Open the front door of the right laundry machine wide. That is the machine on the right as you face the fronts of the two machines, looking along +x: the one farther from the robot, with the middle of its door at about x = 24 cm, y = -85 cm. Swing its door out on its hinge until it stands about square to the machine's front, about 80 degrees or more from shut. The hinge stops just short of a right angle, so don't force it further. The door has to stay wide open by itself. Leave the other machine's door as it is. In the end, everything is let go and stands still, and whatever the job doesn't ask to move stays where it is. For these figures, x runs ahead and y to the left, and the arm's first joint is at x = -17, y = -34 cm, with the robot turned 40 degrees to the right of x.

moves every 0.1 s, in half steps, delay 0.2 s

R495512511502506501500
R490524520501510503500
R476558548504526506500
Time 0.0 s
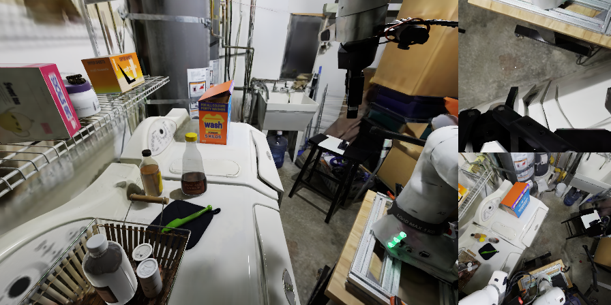C531 R583538368530595504458517411083e673481327

R466588575505540512500
R459614598505550513500
R455628609505556513500
R453632610505560513500
R451632610506562514500
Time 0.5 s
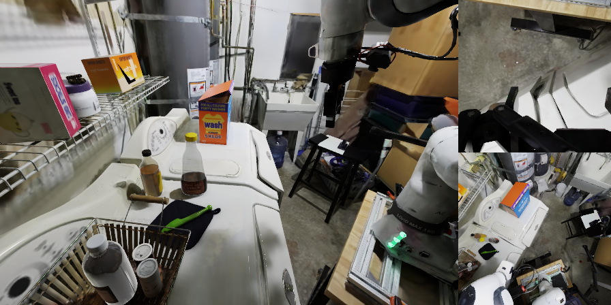C531 R578551379525597502442517420083e669479328

R450630607505562516500
R448630606505562516500
R448628606505560516500
R447628608504560515500
R446630610504562515500
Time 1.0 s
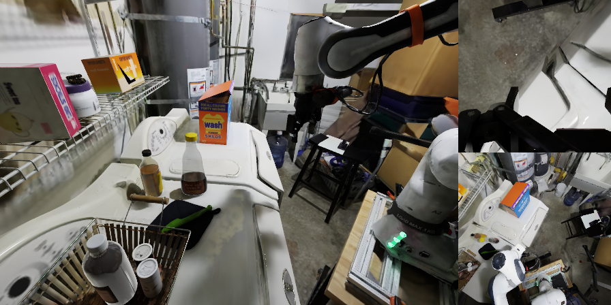C531 R569576400515599499416512447083e655475338

R447632612504562515500
R448628610505558513500
R449622609505556512500
R454594589505544509500
R460568572504534506500
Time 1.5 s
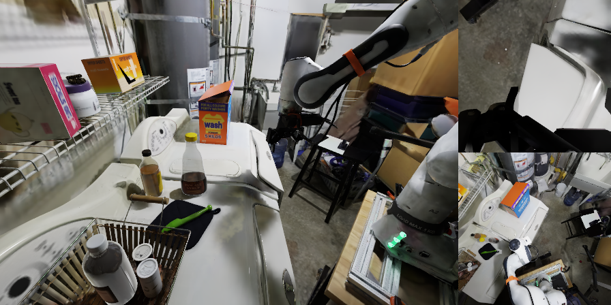C531 R560601419504600498402504482083e639475355

R472536549503522504500
R481512531504512502500
R488498521504506502500
R494492517
R495492515
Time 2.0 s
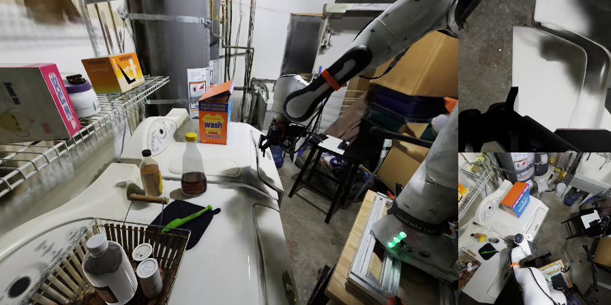C531 R555613427500600499400500499083e631479368

R497494514
R499494511
R500498509
R500500504
hold
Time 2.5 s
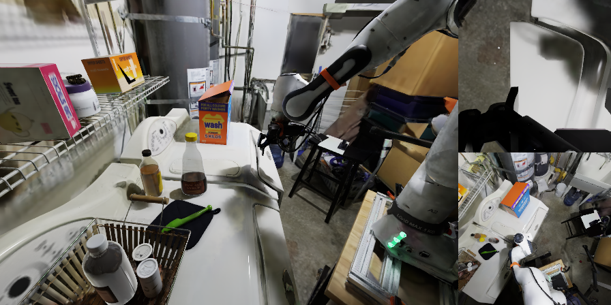C531 R554612429500600500400500500083e631479368

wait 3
R500502509
R501504521
R502510550
R502516577
R503528608
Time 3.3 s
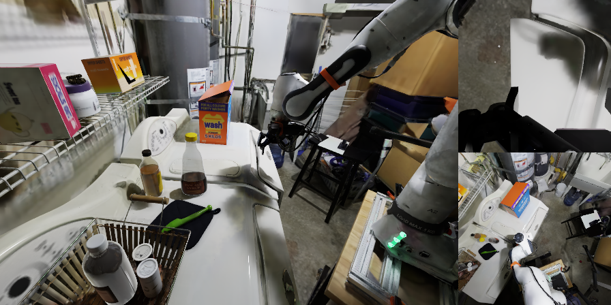C531 R555612431500600501400500501083e631479370

R503538626
R502554632
R499566633496494498500
R496582609496494498500
R491592587496494500500
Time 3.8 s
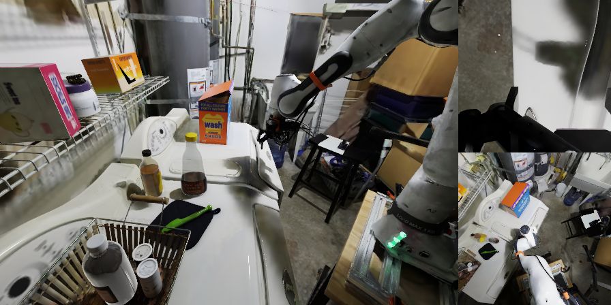C531 R557616451500600502400500503083e627484380

R487590554497494501500
R488584530497492501500
R488570514500492500500
R490558506500494500500
R497548505
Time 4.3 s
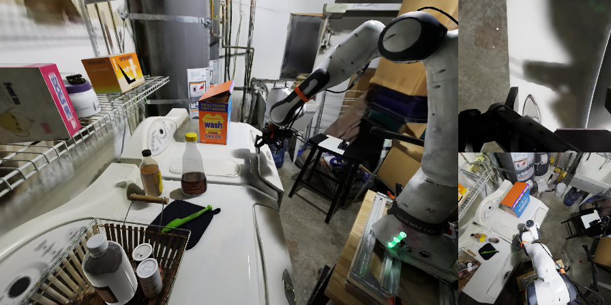C531 R557632463500600500400500503083e621495394

R500542504
R512534503
R519530503
R529524501501492498500
R537520498500490500500
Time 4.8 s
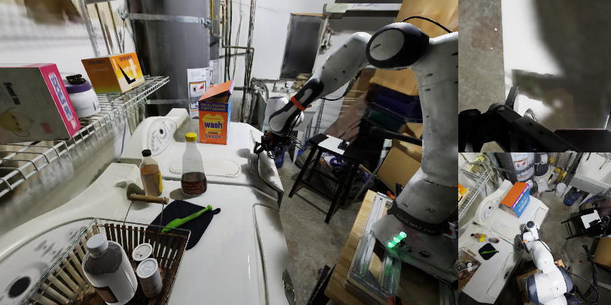C531 R558641464500600500400500503083e618499399

R553512492500484500500
R568506489500478500500
R591502487500472500500
R608496484500466500500
R628488485500460500500
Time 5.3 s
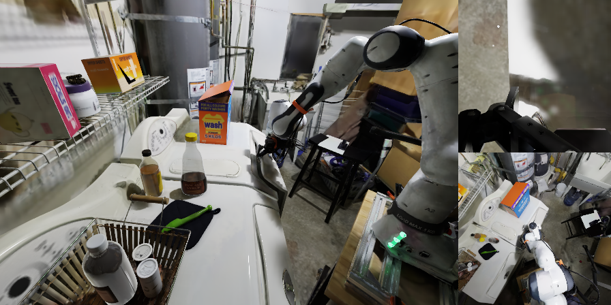C531 R564646465500600500400500497083e620500401

R641482485500456500500
R649480491500452500500
R651480496500450500500
R648480508500448500500
R642480514502448501500
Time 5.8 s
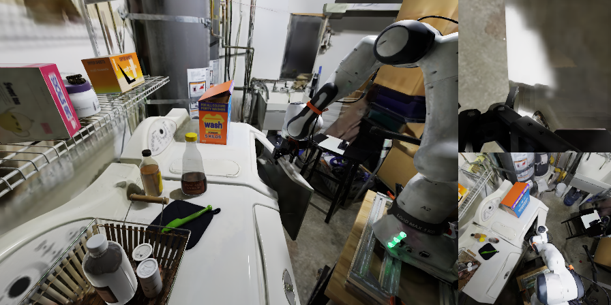C531 R586647466500600500404500473083e629497402

R635480524502448501500
R631482528501448503500
R624482538499448502500
R619484547499446502500
R613486560500446500500
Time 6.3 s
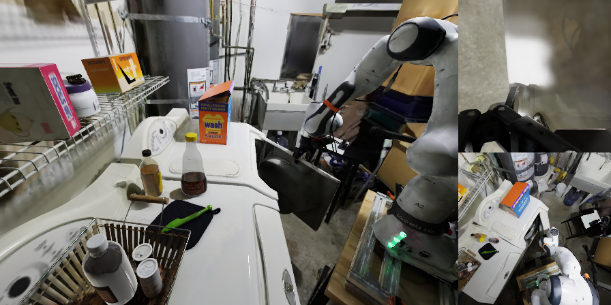C531 R614646473500600500416500446083e642495403

R608488571498446499500
R601494581496448500500
R595500589496448500500
R586504598496448500500
R580506604496448500500
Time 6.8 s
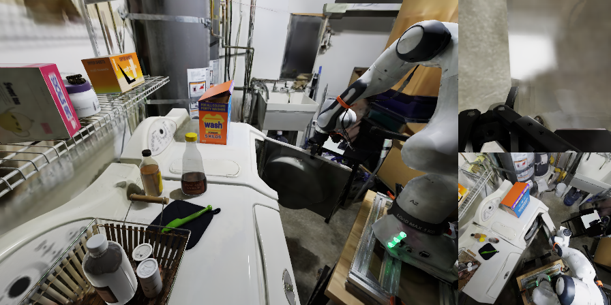C531 R637644486500600502436502423083e654497406

R569506605495450502500
R559508607495452502500
R546508601495456502500
R537508594495460502500
R527508582495464502500
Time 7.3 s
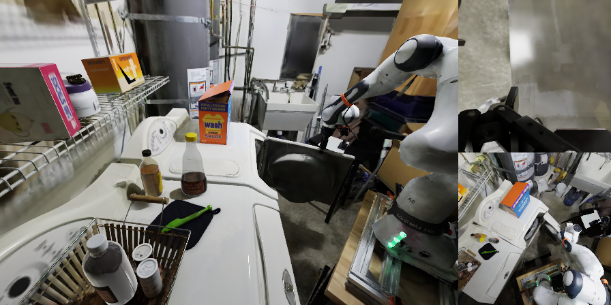C531 R653644505501600502460502408083e662505412

R519506574495468502500
R512504562495472502500
R508504553495476502500
R503502539495482502500
R499502529496486503500
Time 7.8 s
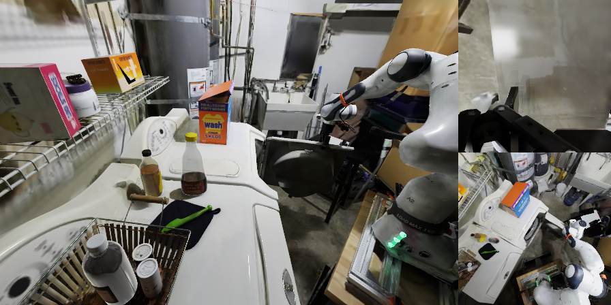C531 R660644519501600502477502403083e666515418

R497500516496488503500
R493500505495490502500
R491498500495492502500
R492498498495492502500
R492496498495492502500
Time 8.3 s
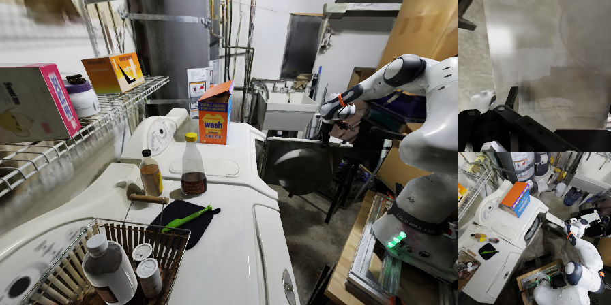C531 R661645523501600502481502402083e667519420

R492496498496494503500
R494498499
hold
hold
hold
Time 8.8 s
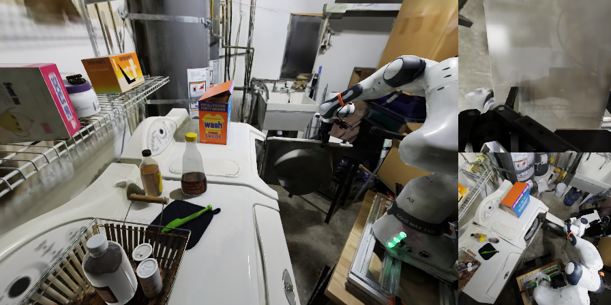C531 R660645523500600500484500401083e667519421

hold
R497482496
R496464494
R495420478
R497380461
R494350435
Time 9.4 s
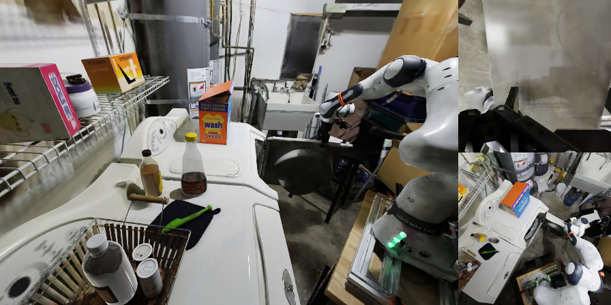C531 R660643524499600500485500401083e667518420

R491336409
R492356398
R495384397
R499432415
R503468435
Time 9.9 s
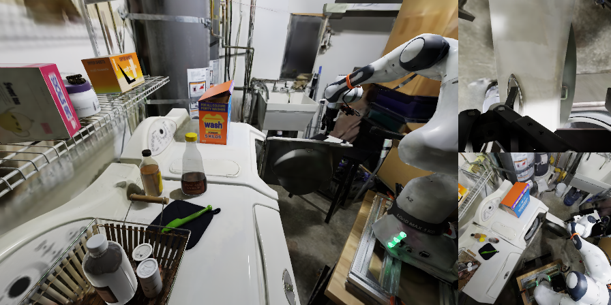C531 R658619518498600501485500401083e666504411

R505492453
R505502467
R503500475
R503498479
R503494486
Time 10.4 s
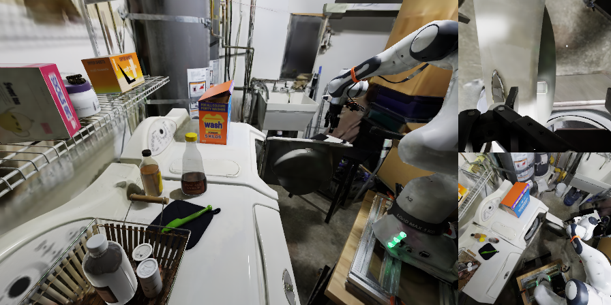C531 R658613511499600499485499401083e664496404

R502492492
R502494496
hold
hold
R503504504
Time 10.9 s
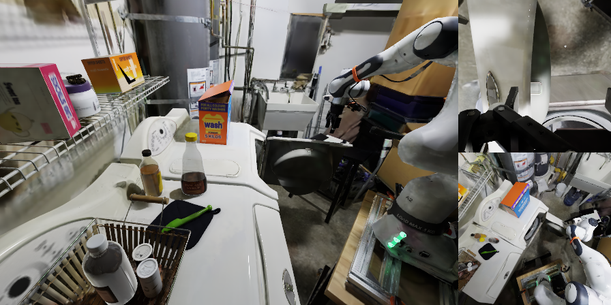C531 R658612509499600499484499401083e664495402

R502504505
R502504505
R500502504
R500502504
R497502505
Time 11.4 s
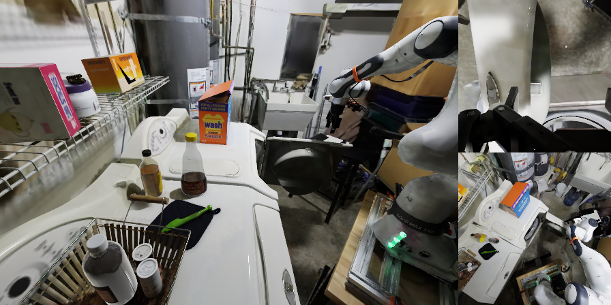C531 R658612508500600500484500401083e664494401

R497502505
R497502505
R497502505
R497502505
R497502505
R497502505
R499502506
R500502504
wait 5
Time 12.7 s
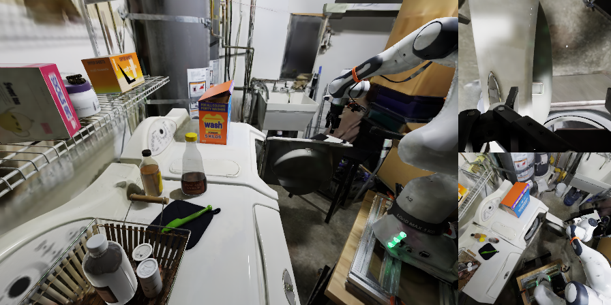C531 R658613509499600500484500401083e664495402

hold
hold
hold
hold
hold
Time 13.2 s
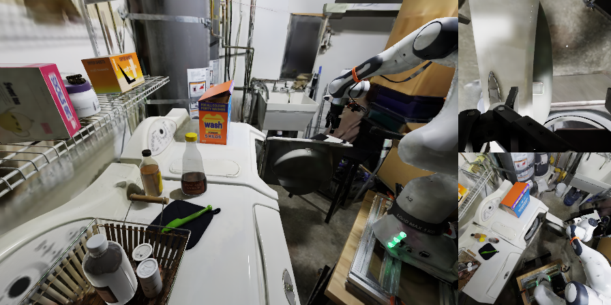C531 R658613509499600500484500401083e664495402

hold
hold
hold
hold
hold
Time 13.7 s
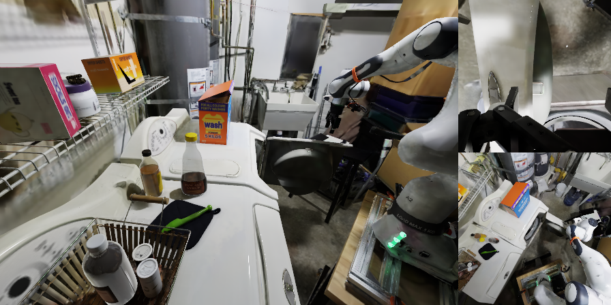C531 R658613509499600500484500401083e664495402

done
